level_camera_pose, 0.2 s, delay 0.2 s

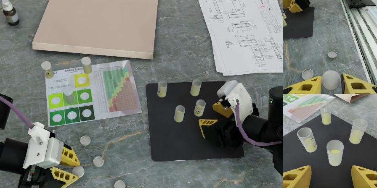R 159 678 390, -67 47 58, 66 3 75, 47. L -122 638 249, 90 44 -5, -6 1 -100, 22. Camera 711, 1 83 55, 100 -1 0
R540670348433547558566503575047 L470660312590544495494501400022

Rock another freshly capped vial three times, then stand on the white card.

R537671352434545560567500574047 L470660312590544495494501400000
